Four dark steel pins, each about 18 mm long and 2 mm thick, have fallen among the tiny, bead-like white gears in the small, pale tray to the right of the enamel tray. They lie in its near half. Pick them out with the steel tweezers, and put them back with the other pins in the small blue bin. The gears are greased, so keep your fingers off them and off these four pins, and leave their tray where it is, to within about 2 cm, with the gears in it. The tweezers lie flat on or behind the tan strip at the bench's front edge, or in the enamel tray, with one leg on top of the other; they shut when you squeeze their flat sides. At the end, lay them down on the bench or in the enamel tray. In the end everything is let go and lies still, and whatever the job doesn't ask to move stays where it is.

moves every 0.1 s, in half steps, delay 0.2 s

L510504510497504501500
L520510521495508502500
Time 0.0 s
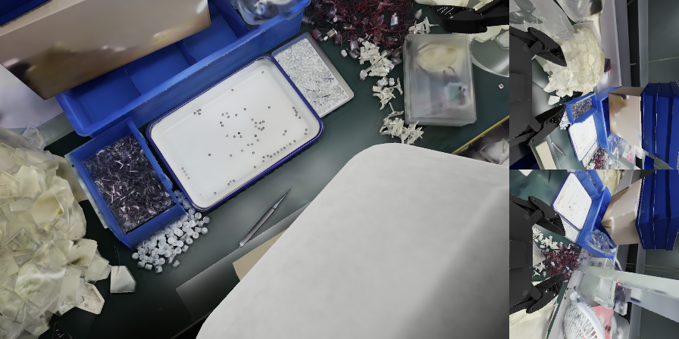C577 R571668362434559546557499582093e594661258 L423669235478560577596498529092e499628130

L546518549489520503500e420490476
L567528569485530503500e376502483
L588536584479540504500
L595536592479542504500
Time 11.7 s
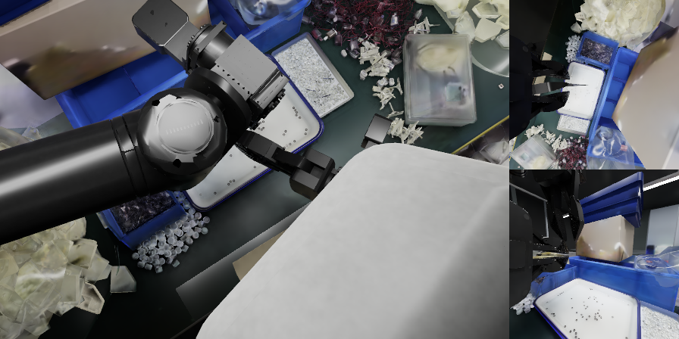C577 R490680305414514548512599494009e615646226 L489671308486598516566497575029e430593248

Re511500513
hold
hold
hold
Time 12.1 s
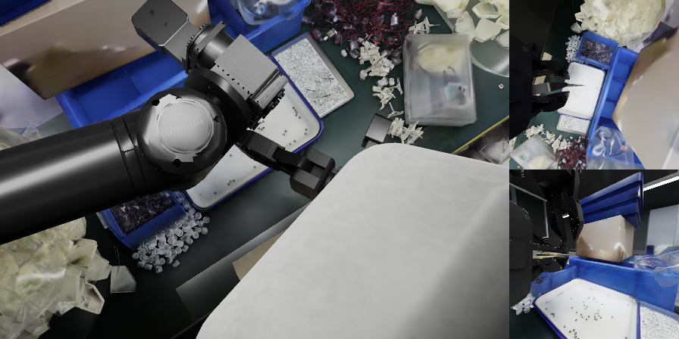C577 R490680305414514548512599494005e616646228 L489671308486598516565497576029e430593248

hold
hold
hold
hold
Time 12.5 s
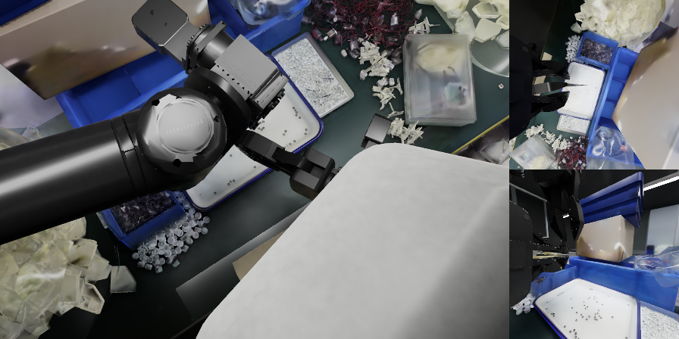C577 R490680305414514548512599494005e616646228 L489671308486598516565497576029e430592248

hold
R510504503503496495500 L500484496500502500500
R518510505504492489500 L500470491
R537512516511482476500 L475472463508522502500
R553514520516474468500 L451482436513540505500
R566508530522470462500 L430500412512548507500
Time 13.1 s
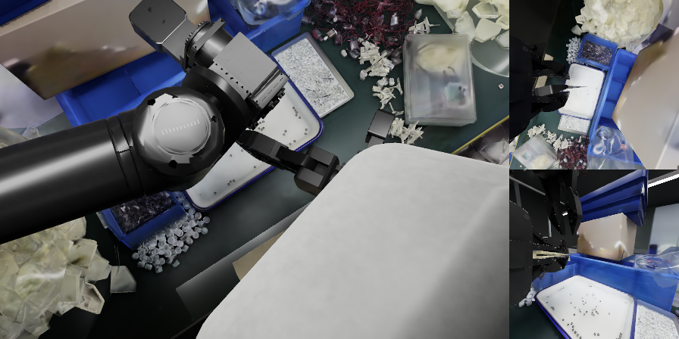C577 R493683305412521542522597497005e622644235 L488667305487597520571495571029e426590242

R568504529523468460500 L426508408515552506500
R566500533524466458500 L420512402515552506500e424474338
R566502530522466457500 L420510402514552508500e441484323
R561500530524466458500 L417510403514552508505
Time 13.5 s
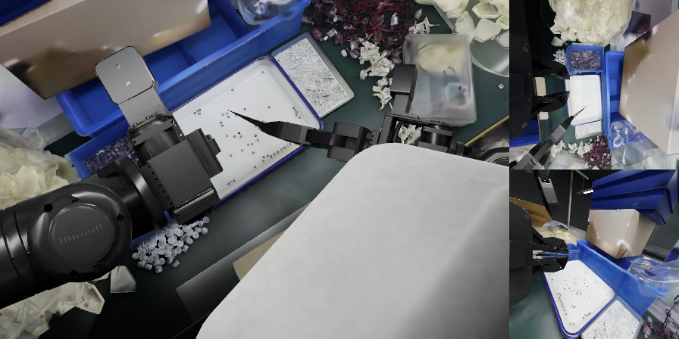C577 R507686310413543526548586519005e635633253 L473668288494593535592492538029e411586217

R560500529524466458500 L419510404515550506505
R558500528522466457500 L421508408515546506507
R556500527522466457500 L425508410515546506505
R553500525524466458500e494436579 L435506427511538504505
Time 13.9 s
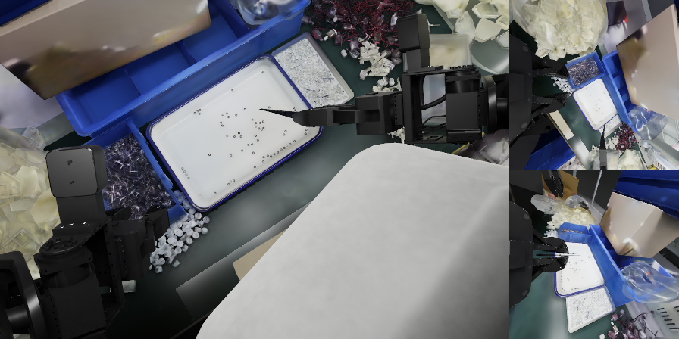C577 R520688315426566513564563544005e641619273 L458670269506589546600495497034e407587180

R550502526524466458500e485436579 L444502441509528505500
R548502525521466459500 L463498463509518505500
R550506526522466457500 L479498477506510501500
R549514518521468459500 L492498489502506501500
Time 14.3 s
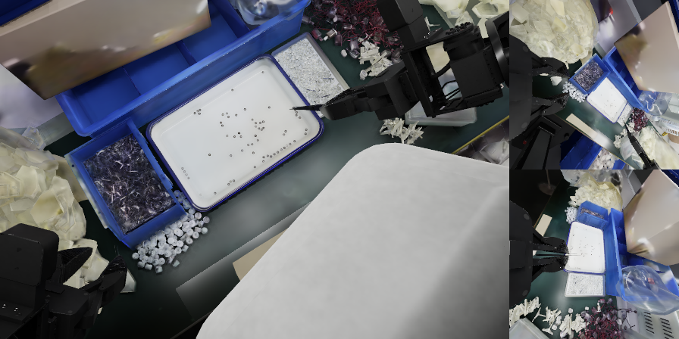C577 R530689319444582509566537566005e640605289 L448671257515586549597499474038e414592155

R548520513518468460500 L495498497e503490495
R540536502515472465500e413392582 Le500488500
R535548499512476470500
R521546491503486483500
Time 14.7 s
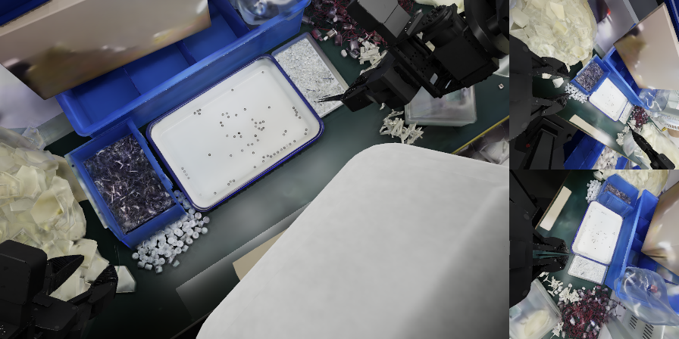C577 R540693324470594514554505584005e627581308 L446671255516585550596499471038e418593149

R506534497501496494500
R502518497
R502506497
hold
